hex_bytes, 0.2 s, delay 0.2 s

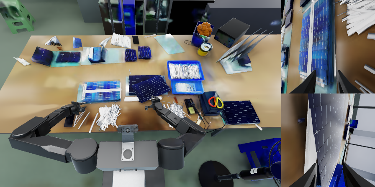R 123 1142 667, -28 37 88, -16 -93 34, 39. L -440 1085 568, 52 58 63, 6 70 -71, 32. Camera 1197, 1 85 53, 100 -1 0

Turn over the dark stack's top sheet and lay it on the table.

81180A806800800800997800800800800800800AAF
